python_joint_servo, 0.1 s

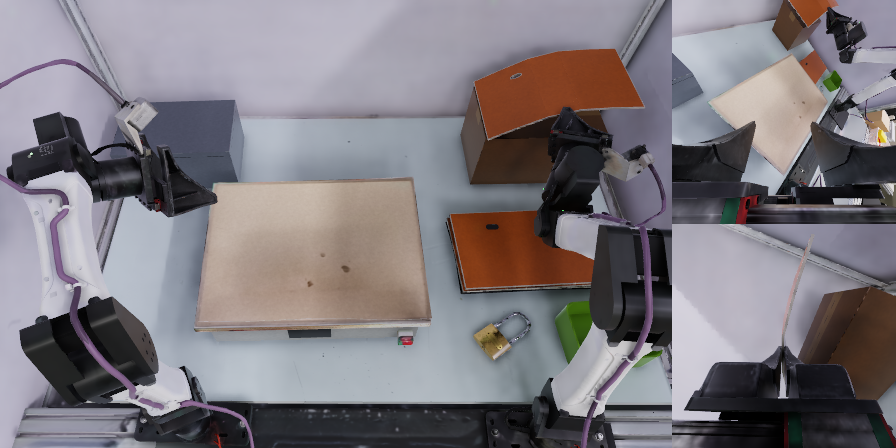R joints -3 104 54 57 22 72, 527 -368 248, 89 -43 12, -1 -29 -96, 3. L joints 25 85 88 -75 67 38, 298 283 301, 51 -78 -36, -62 -62 48, 86. Camera -169 34 937, 54 3 -84, 4 -100 -2
right.servo_j([-0.050, 1.819, 0.938, 1.002, 0.393, 1.249])
right.gripper.move(0.003)
left.servo_j([0.439, 1.475, 1.542, -1.308, 1.168, 0.670])
left.gripper.move(0.086)

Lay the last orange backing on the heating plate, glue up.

right.servo_j([-0.052, 1.818, 0.940, 1.016, 0.385, 1.245])
right.gripper.move(0.000)
